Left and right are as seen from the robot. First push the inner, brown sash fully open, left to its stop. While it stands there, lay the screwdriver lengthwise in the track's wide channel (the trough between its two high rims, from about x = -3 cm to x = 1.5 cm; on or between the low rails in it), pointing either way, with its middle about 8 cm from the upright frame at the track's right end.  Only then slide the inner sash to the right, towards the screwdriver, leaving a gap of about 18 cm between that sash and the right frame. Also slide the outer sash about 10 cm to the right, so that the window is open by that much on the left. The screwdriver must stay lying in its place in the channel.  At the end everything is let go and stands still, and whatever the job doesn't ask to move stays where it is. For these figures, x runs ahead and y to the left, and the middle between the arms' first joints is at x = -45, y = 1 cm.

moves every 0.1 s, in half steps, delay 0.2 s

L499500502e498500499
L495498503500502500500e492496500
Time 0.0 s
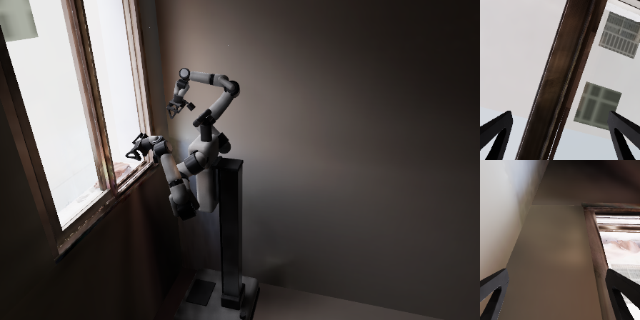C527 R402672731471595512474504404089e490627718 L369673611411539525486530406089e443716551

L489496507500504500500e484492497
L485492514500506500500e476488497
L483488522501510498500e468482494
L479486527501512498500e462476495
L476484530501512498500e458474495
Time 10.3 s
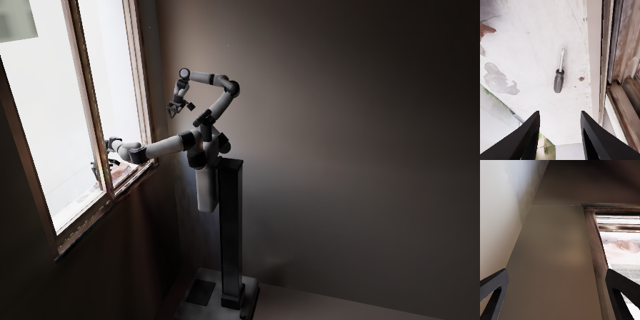C527 R402672731471595512474504404089e490627718 L314731633491591460590490457036e387669594

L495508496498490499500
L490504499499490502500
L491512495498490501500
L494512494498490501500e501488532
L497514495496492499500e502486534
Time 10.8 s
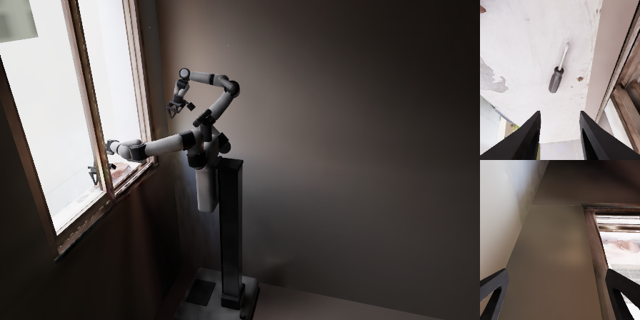C527 R402672731471595512474504404089e490627718 L312735629497589454594487469036e385668601

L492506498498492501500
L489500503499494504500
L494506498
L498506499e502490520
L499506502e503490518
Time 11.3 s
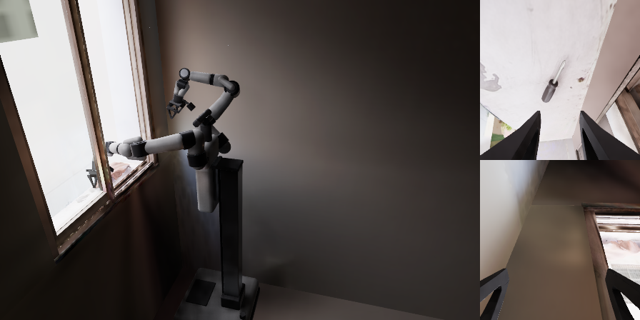C527 R402672731471595512474504404089e490627718 L311737628500588452595486474036e385667605

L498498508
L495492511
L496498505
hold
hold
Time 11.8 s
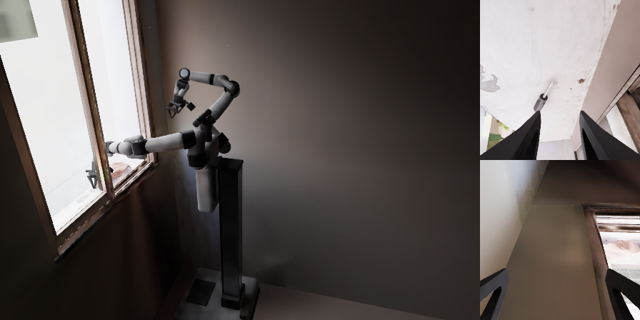C527 R402672731471595512474504404089e490627718 L311738628500588452596486475036e386666607

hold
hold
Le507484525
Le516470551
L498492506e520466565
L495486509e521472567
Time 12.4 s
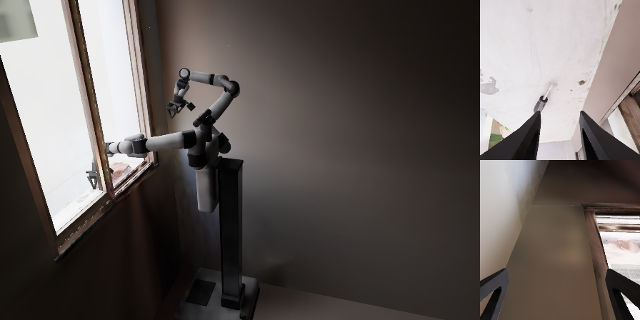C527 R402672731471595512474504404089e490627718 L312740627501587451596485475036e387665610

L488484505
L479478502500500508500
L480478498500500508500
L487484496500498506500
L494492500
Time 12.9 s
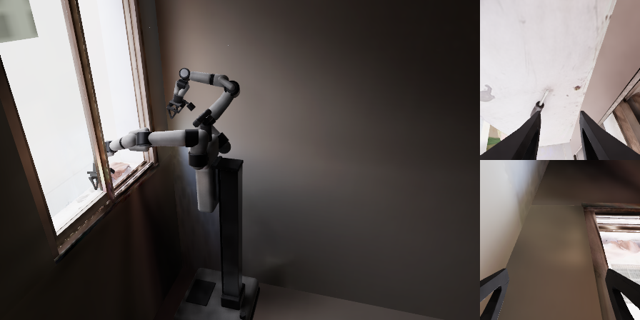C527 R402672731471595512474504404089e490627718 L312738628501588452596485475036e389661618

hold
hold
hold
hold
hold
